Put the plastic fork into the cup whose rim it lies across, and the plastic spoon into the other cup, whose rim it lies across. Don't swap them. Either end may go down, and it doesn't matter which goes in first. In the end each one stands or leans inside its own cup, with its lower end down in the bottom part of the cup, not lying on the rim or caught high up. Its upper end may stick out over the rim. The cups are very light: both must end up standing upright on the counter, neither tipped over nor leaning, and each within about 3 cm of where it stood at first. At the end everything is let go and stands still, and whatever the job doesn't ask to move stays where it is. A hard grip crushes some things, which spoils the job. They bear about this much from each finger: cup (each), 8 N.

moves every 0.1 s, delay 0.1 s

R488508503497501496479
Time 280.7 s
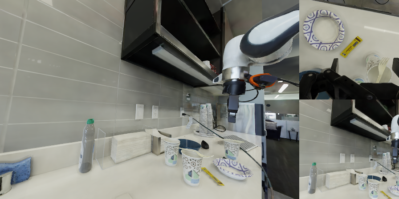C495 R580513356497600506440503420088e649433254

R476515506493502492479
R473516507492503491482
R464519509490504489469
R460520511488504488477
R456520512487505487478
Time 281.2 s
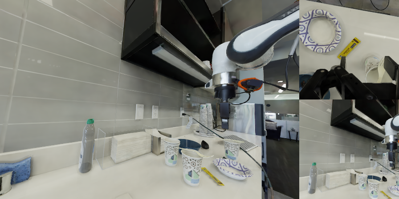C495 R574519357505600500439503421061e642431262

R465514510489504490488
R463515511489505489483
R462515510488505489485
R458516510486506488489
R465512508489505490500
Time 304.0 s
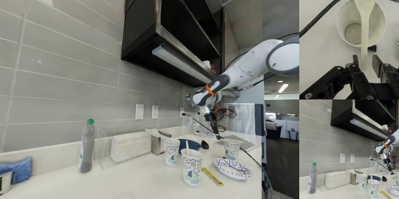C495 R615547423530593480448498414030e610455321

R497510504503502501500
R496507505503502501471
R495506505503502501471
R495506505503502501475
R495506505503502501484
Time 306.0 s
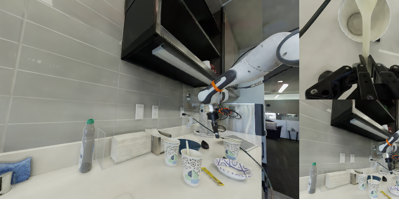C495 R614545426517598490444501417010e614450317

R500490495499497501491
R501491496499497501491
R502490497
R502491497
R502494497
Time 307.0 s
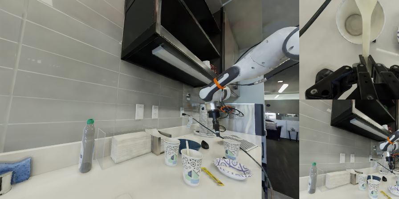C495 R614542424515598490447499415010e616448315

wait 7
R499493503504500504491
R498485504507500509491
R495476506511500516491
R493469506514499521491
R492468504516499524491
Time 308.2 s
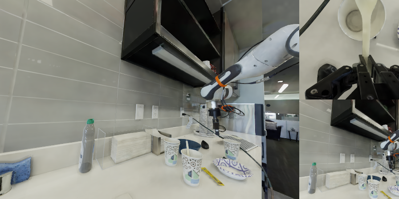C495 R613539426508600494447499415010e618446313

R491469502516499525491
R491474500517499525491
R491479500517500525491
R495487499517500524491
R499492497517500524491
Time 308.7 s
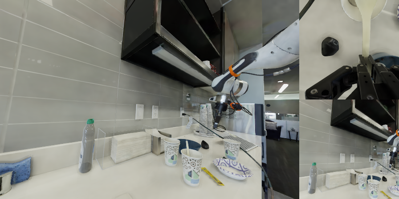C495 R610528428478597512448498415010e626439303

R505501494517500523491
R509508492517501523491
R515516489516501523491
R519522487516501522491
R522527486516502521491
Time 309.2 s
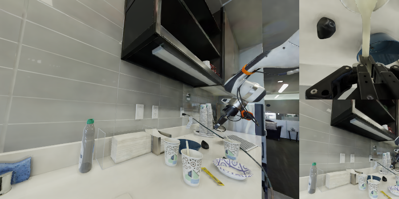C495 R611530427448581527450497413010e631436298

R524530486516502519491
R519530489512502515491
R515529492509501511491
R510520497505501506523
R506511501503501502523
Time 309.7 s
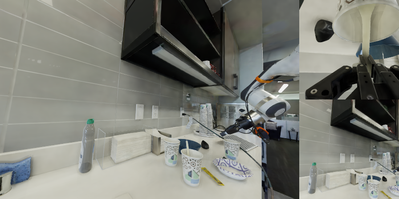C495 R617540422432563538450499413010e634437299

R504504503502501501522
R504501503502501501513
R504500503
R504501503
R505501502
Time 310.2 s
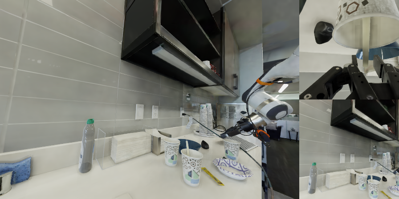C495 R617542422431561539450499413033e634437301

R504502501
R503503501
R501502500
hold
hold
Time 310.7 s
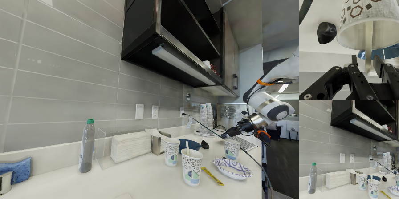C495 R618542423431561540449500414033e634437301

R501490499498500496500
R502480498496500492500
R505466496492500487540
R508454496490501483540
R508449496491502482540
R509451497492503483540
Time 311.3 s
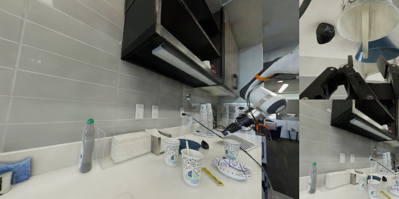C495 R619536422437570533452498412050e634436297

R508467498495504488534
R507482499497504492525
R506494500498503495517
R506500501499503495507
R505500501499502495500
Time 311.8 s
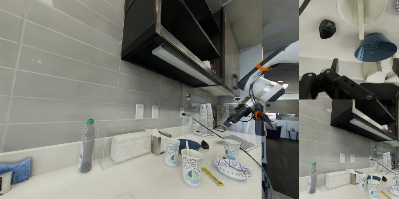C495 R620525421444577530451498413089e635434291

R505500501499502496500
R503498501500502497500
R501497501
R500497501
R500497499
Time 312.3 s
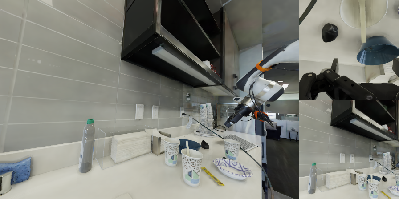C495 R621526421447579530449499414089e635434290

R500498499
hold
hold
hold
hold
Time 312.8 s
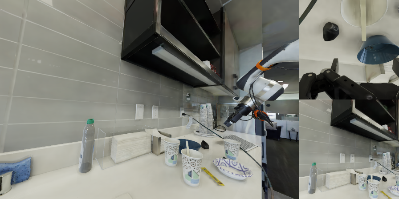C495 R621525421448579531449500414089e635434290

hold
hold
hold
hold
hold
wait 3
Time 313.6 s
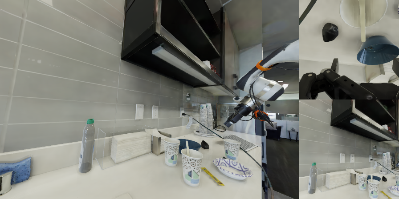C495 R621525421448579531449500414089e635434290

hold
hold
hold
hold
hold
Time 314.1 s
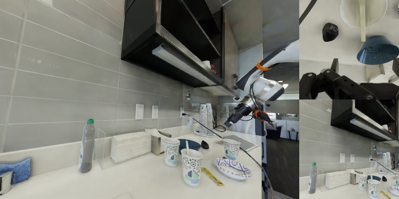C495 R621525421448579531449500414089e635434290

hold
hold
hold
hold
hold
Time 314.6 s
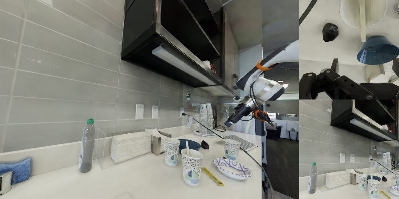C495 R621525421448579531449500414089e635434290

done
